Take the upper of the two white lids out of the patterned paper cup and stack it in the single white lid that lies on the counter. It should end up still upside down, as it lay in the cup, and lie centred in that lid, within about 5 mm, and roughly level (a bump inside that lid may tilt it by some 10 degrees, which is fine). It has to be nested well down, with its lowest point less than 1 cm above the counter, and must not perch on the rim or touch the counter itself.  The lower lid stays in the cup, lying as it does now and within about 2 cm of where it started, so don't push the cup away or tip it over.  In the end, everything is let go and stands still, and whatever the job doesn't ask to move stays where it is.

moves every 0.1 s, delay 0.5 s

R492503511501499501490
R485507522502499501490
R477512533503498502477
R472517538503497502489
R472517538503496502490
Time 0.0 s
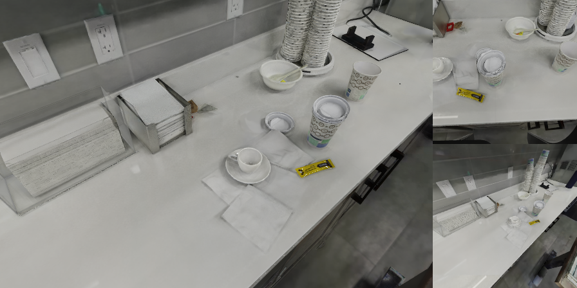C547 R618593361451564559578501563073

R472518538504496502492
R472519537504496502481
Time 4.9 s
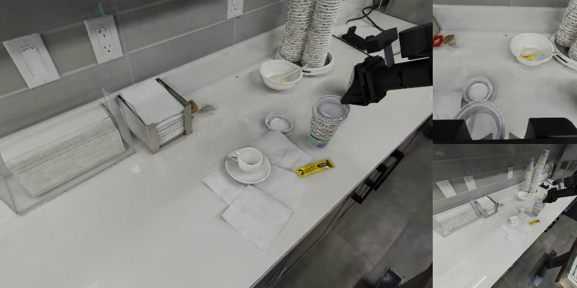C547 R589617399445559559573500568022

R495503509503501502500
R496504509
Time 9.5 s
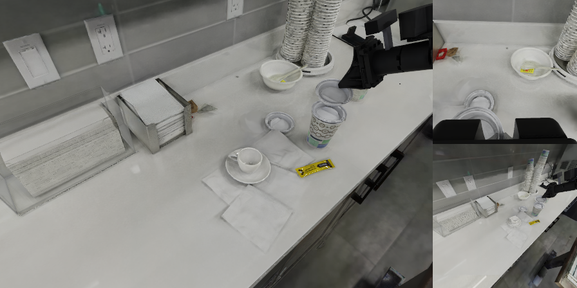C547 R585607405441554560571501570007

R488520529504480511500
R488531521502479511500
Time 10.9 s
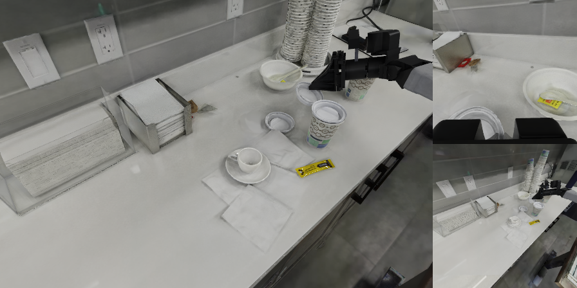C547 R576628429409532528534515593007

R492514495502493502500
R492511495502493502500
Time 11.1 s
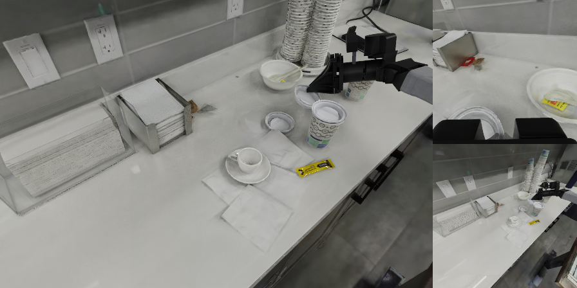C547 R575630428408530525531515594007

R494510496503493502500
R495510497502494501500
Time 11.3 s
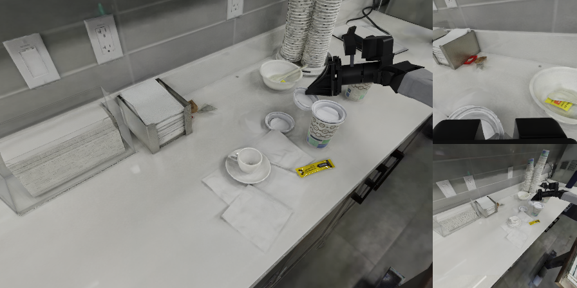C547 R574632428407530523528515595007

R497510498502495501500
R498508499502496501500
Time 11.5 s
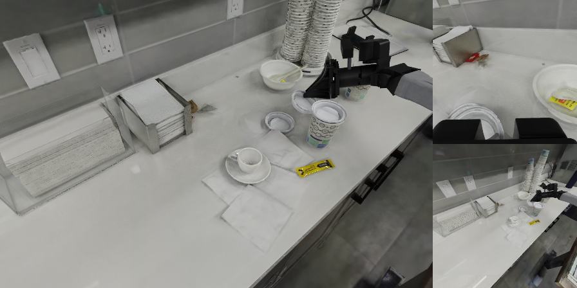C547 R573634427407530520526516595007

R498507498501497501500
R498506498501497501500
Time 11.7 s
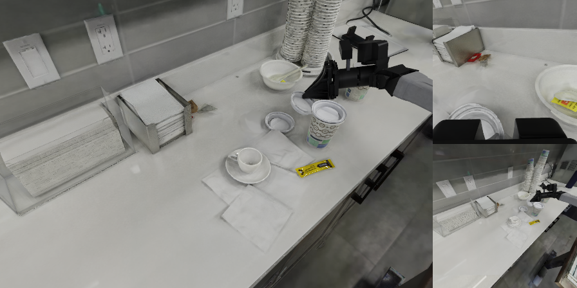C547 R572635427406529519524516596007

R499507499
R500508499
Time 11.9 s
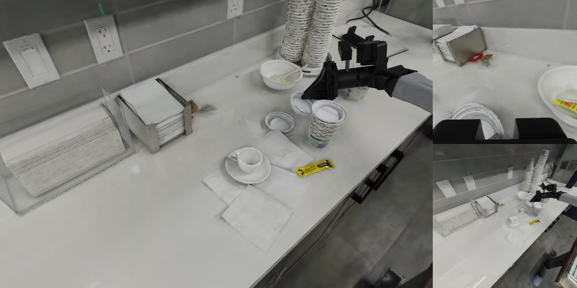C547 R572635427406529518523516596007

R500509499
R501508499
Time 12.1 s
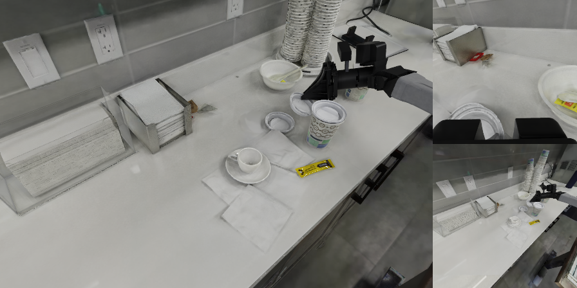C547 R571636426406528517522515596007

R501505500
hold
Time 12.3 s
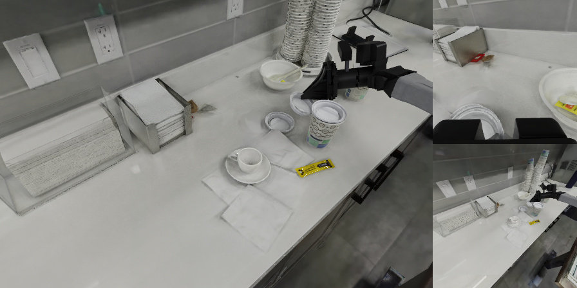C547 R571635426405527516521514597007

R500498501
R500497501
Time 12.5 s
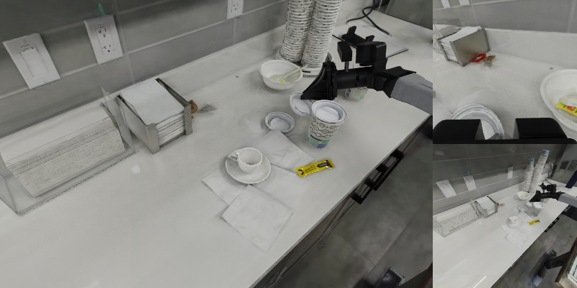C547 R571636426405527515520514597007

R500497501
R500497501
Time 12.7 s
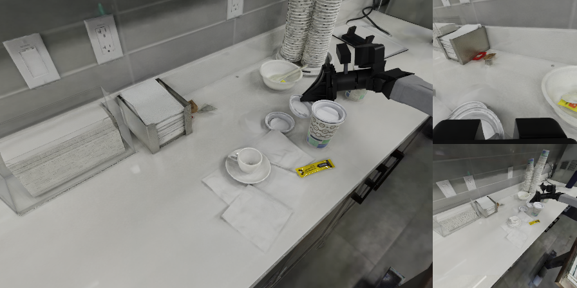C547 R571637426405528515519515597007

R500497501
R500497501
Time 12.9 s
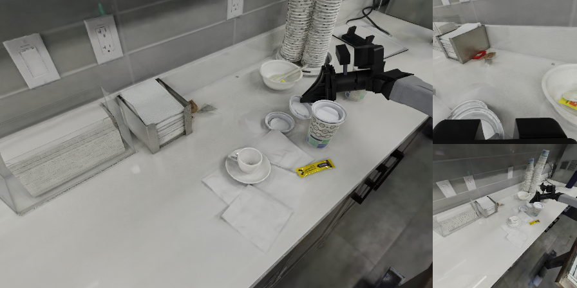C547 R571638426405528515519515597007

R500497501
R500497501
R500498501
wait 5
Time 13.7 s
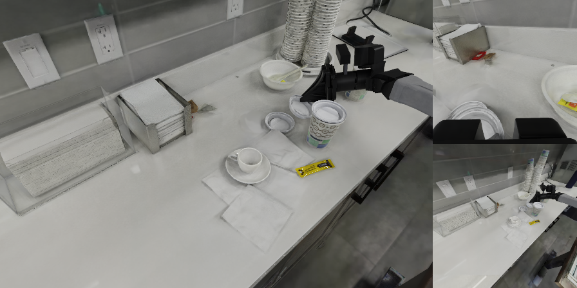C547 R571637426405527515519515597007

hold
hold
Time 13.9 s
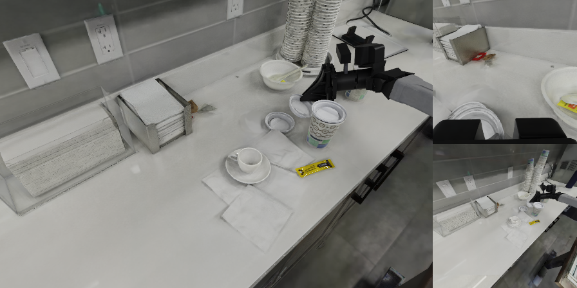C547 R571637426405527515519514597007

R491500496
R482500493
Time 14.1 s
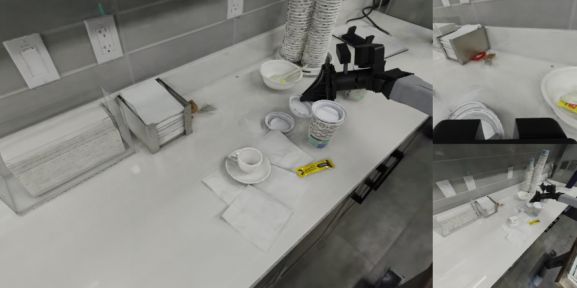C547 R571637426405527515519514597007

R473501490
R467502488
R467503489
R471503492
R478505496
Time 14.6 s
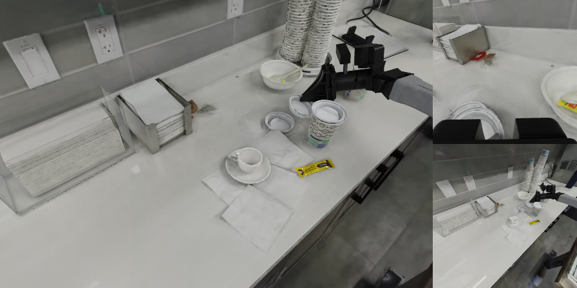C547 R570637426405527515519514597007

R482506497499503499500
R489510500499503499500
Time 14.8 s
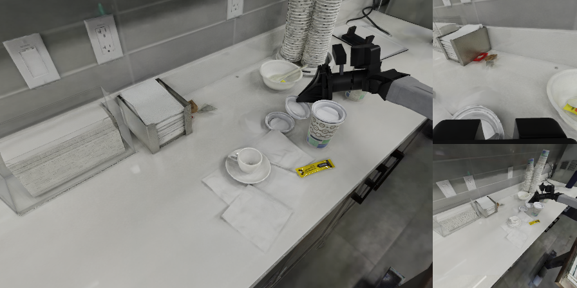C547 R566637424405527514519514597007

R494513500
R498515500
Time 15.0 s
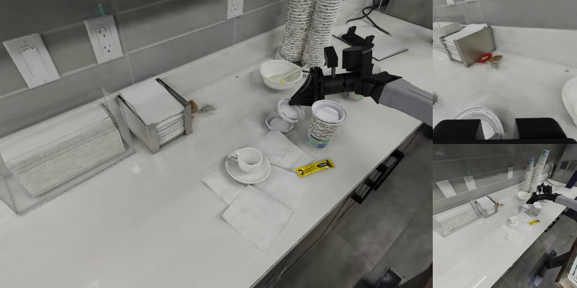C547 R560638421405527513517514598007

R501516500
R502507500
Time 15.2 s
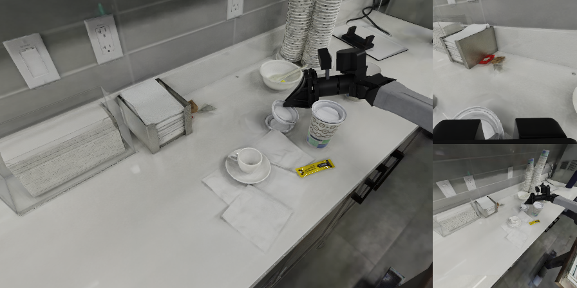C547 R556638420405527513517514598007

R503497500502501502500
R504498499
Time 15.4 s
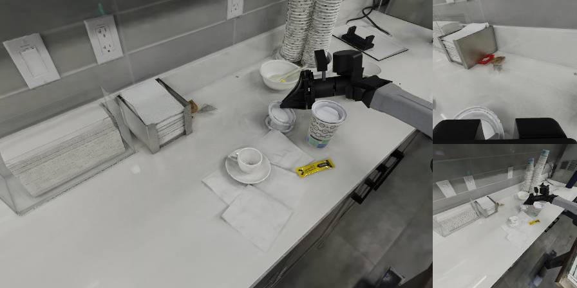C547 R554640420405528514518514597007

R504498500
R504499500500501499516
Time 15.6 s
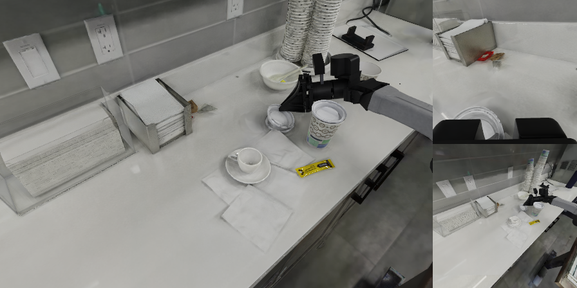C547 R554644420405529514519516597007

R504499500500501499515
R504499500500501499511
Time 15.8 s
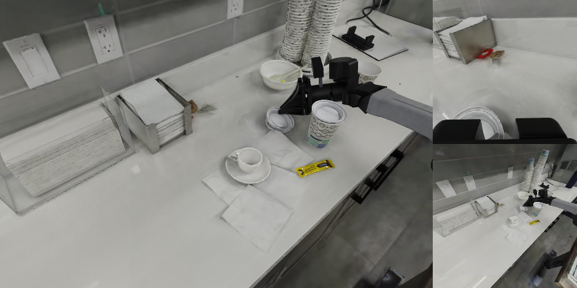C547 R554645419405528513518516597007

R504499500
R503496500
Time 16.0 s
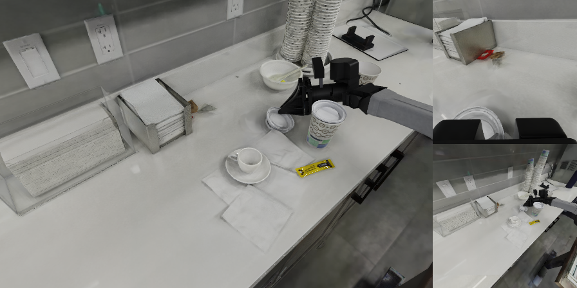C547 R554645419405527514518515597007

R501490501
R501490501
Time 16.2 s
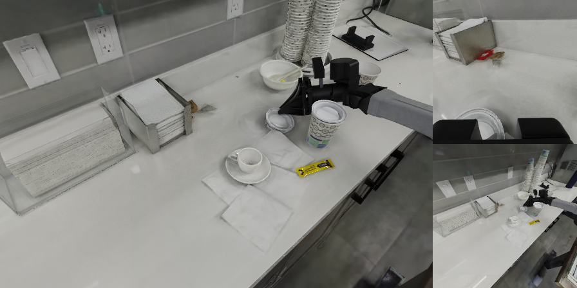C547 R554645419405527514518515597018

R501494500
R501498500
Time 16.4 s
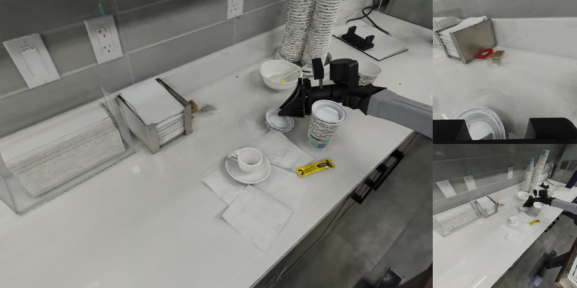C547 R554646419405528514519516597022

R500500500
R499501502
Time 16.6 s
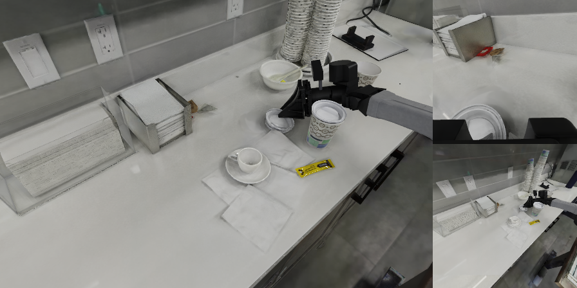C547 R555647419405529514519516597022

R498501502
R498501502
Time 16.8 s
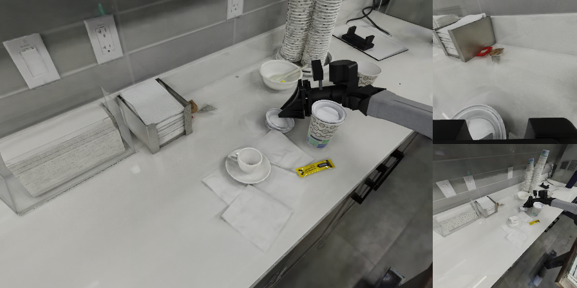C547 R555647419405529514519516597022

R499495502
R500488502
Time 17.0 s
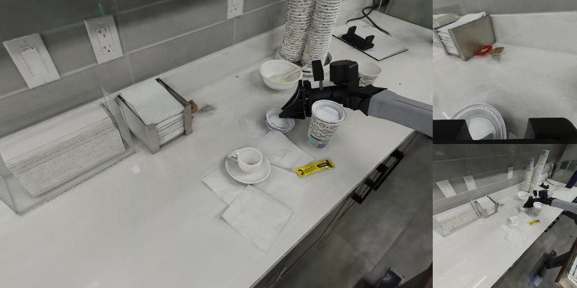C547 R555647419405529514519516597022

R504478504
R509468506
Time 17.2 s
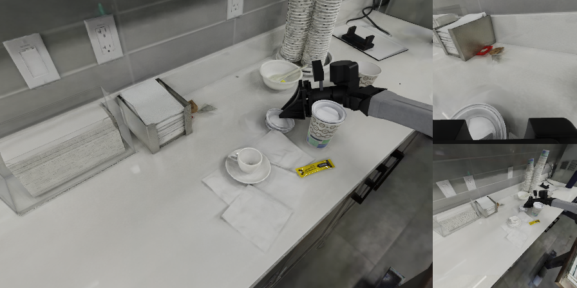C547 R555647419405529514519516597022

R521461509
R534463511
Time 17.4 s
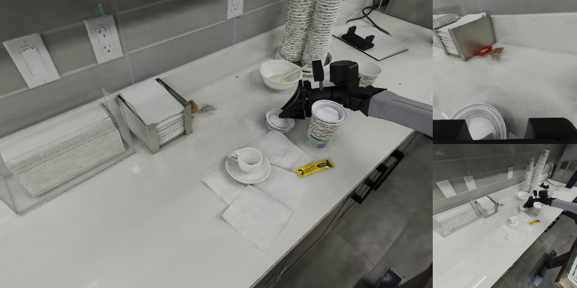C547 R555647419405529514519516597022

R539474508499499500516
R535479504499498501516
R525482498500497501509
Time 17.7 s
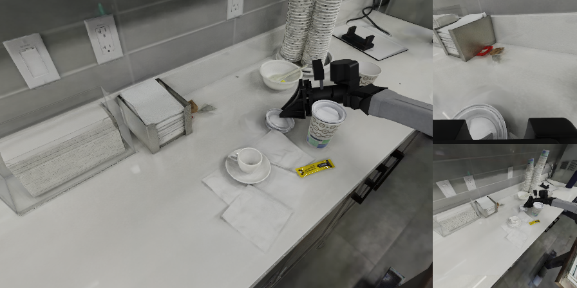C547 R555645419405529514519516597022

R516487493500496501500
R506492491500495501500
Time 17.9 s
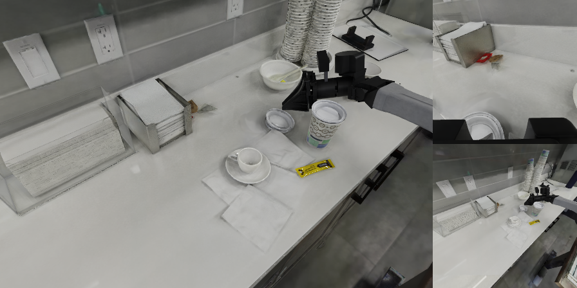C547 R558639421405528516520514597022

R503495491499495501509
R505496493499496501509
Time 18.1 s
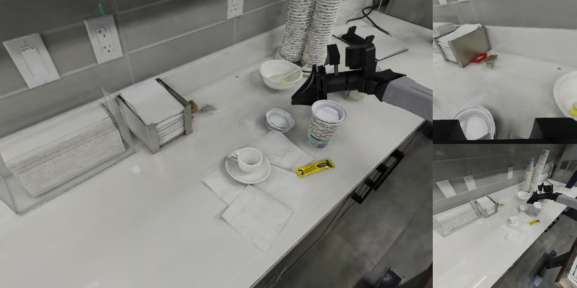C547 R565636424406529518523514596034

R507495494499496501507
R507493494499497502500
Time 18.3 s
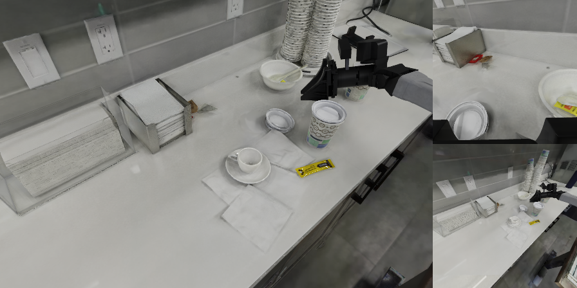C547 R571633426406529519524514596038

R509490496500497502500
R510489497501497502500
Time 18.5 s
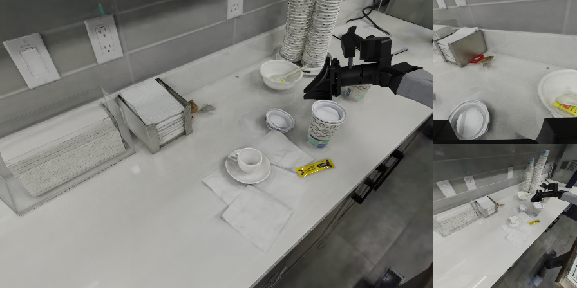C547 R572632425406529518523514596038

R506489498502497502500
R503491496501497502500
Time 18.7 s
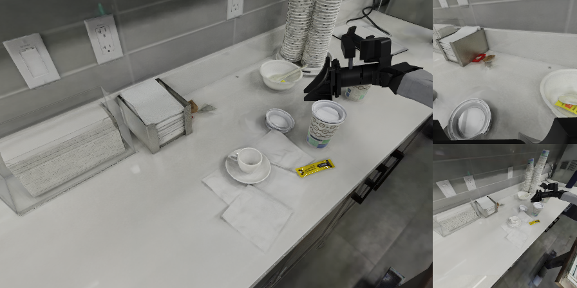C547 R573632424406530517522514596047

R500494495500497502500
R498495495499497502500
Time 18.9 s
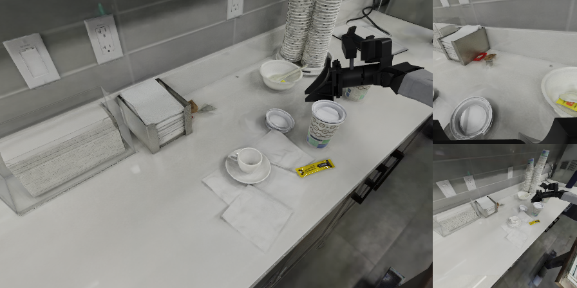C547 R574633424406530516522515596047

R498495496500497502500
R498495496500497502500
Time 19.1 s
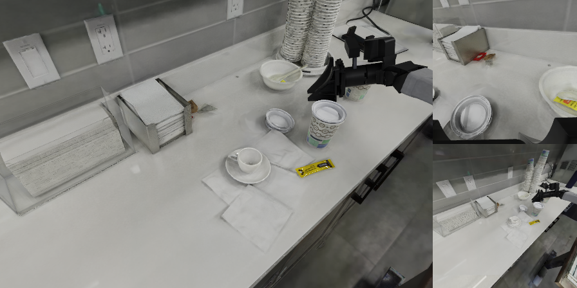C547 R576632424406530517522515596047

R498495497
R499496498
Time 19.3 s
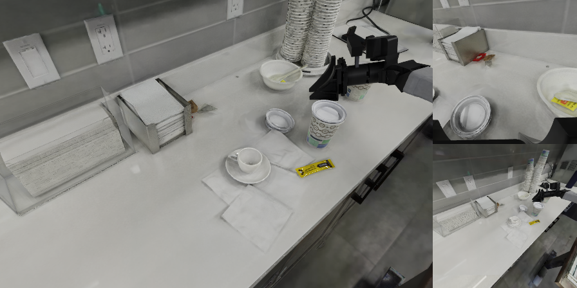C547 R576631424406529517522514597047

R499496499
R500497500
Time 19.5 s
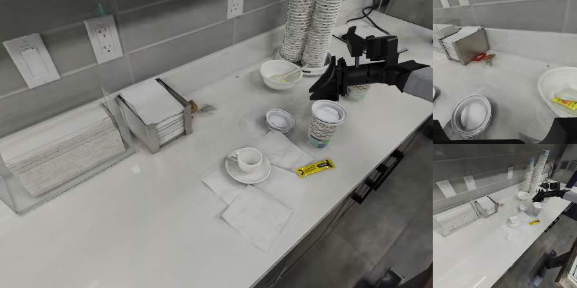C547 R576631424406529517521515597047

R500497501
R500497501
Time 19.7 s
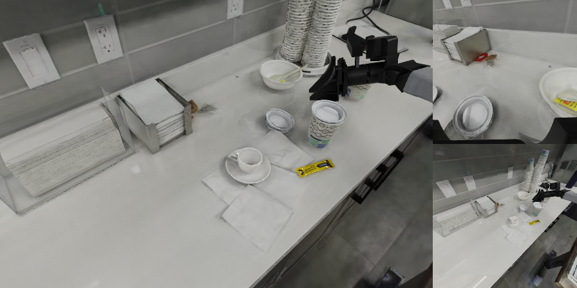C547 R576631424405529515520515597047

R500497502
R500497502
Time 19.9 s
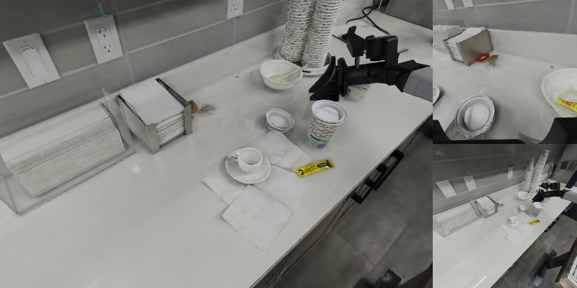C547 R576631423405528514519515597047

R500497502
hold
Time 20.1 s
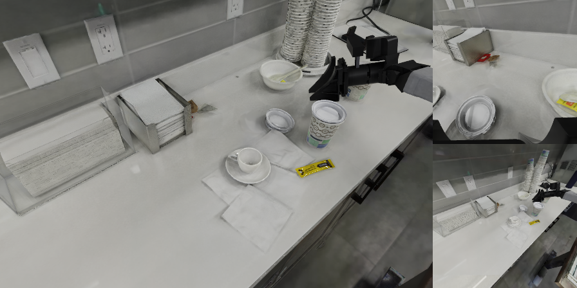C547 R576630423405528514519515597047

hold
R500502500
R500503500
R500503500
